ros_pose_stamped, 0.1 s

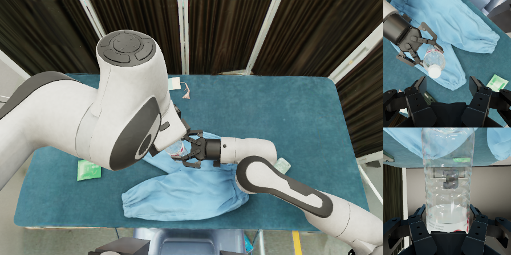R 441 65 162, -4 99 -13, -100 -4 1, 59. L 417 98 345, -1 4 -100, -69 73 4, 66. Camera 250 -14 868, 36 5 -93, 13 -99 0
right_pose: {position: {x: 0.4411, y: 0.0650, z: 0.1622}, orientation: {x: -0.539, y: 0.525, z: 0.477, w: 0.454}}
right_gripper: {position: 0.0591}
left_pose: {position: {x: 0.4174, y: 0.0984, z: 0.3450}, orientation: {x: -0.369, y: 0.929, z: 0.020, w: 0.003}}
left_gripper: {position: 0.0659}

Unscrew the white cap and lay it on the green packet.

right_pose: {position: {x: 0.4299, y: 0.0364, z: 0.1826}, orientation: {x: -0.508, y: 0.493, z: 0.509, w: 0.489}}
right_gripper: {position: 0.0192}
left_pose: {position: {x: 0.4304, y: 0.0556, z: 0.3319}, orientation: {x: -0.370, y: 0.929, z: -0.001, w: -0.002}}
left_gripper: {position: 0.0657}
